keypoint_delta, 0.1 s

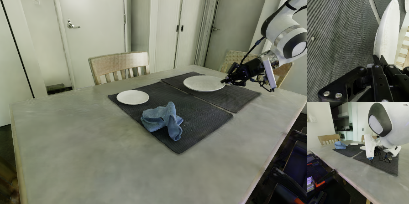R 357 250 714, -82 57 8, -57 -82 6, 5. Camera 320, 3 47 88, 100 -6 0

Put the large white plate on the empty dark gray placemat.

R520509533493491510500497510
